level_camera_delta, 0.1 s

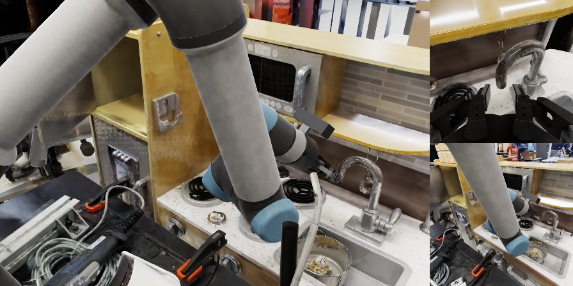R 259 498 755, 67 64 36, 47 0 -88, 32. Camera 656, 0 49 87, 100 0 0

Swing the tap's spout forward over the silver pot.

R502500500500500500501
